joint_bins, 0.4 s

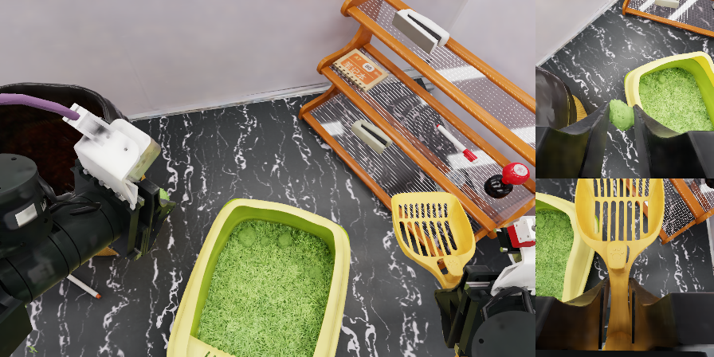R joints 48 53 77 -82 38 45, 173 -244 298, 75 -12 -65, -16 -99 0, 24. L joints -26 83 94 -42 14 13, 346 101 342, 64 -59 -49, -70 -71 -6, 29. Camera 150 -7 743, 44 -7 -89, -17 -98 -1

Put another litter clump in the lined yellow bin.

128 128 128 128 128 128 0 178 174 204 97 128 126 0
